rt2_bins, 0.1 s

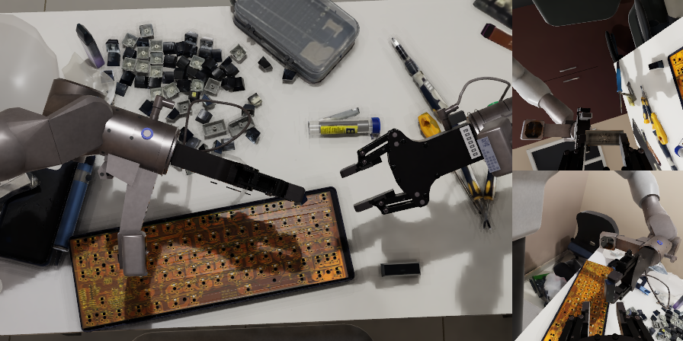R 317 -134 191, -30 93 -22, 90 35 27, 33. L 319 -57 172, -32 -93 -17, 25 9 -96, 41. Camera 100 -12 1084, 26 -1 -97, -4 -100 0

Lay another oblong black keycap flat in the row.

0 128 129 128 128 128 128 137 125 124 130 119 128 124 121
